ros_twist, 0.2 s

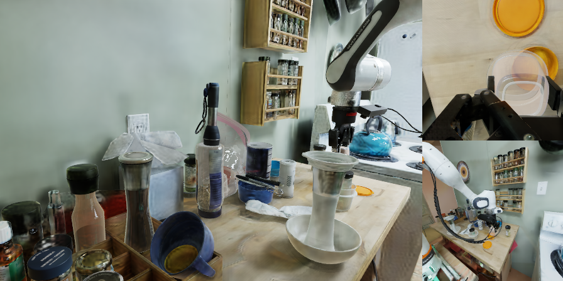R 419 -253 107, 0 -1 -100, 10 99 -1, 56. Camera 110 716 339, 68 -71 -21, -72 -69 2

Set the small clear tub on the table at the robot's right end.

twist: {linear: {x: 0.006, y: -0.136, z: -0.027}, angular: {x: 0.00, y: 0.00, z: 0.00}}
gripper: {position: 0.016}
